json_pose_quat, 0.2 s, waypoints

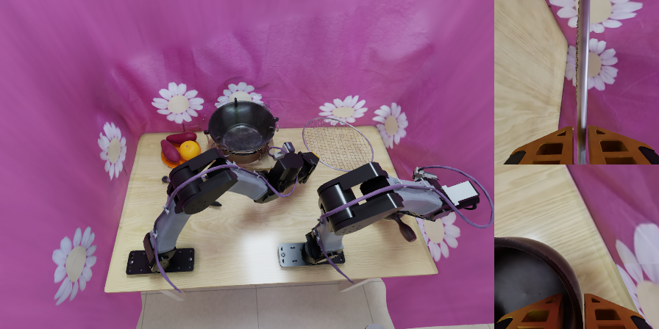R 115 -535 114, 45 -34 -83, -43 -89 13, 10. L 280 -271 130, 61 -76 -23, 12 -19 97, 5. Camera -199 -13 848, 54 -4 -84, -5 -100 1
{"right": {"position": [0.115, -0.535, 0.114], "rotation": [0.125, 0.936, -0.195, 0.264], "gripper": 0.010}, "left": {"position": [0.280, -0.271, 0.130], "rotation": [0.585, 0.742, 0.250, 0.211], "gripper": 0.005}}

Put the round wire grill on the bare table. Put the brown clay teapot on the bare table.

{"right": {"position": [0.110, -0.533, 0.090], "rotation": [0.112, 0.939, -0.188, 0.266], "gripper": 0.000}, "left": {"position": [0.290, -0.308, 0.123], "rotation": [0.605, 0.743, 0.219, 0.184], "gripper": 0.000}}
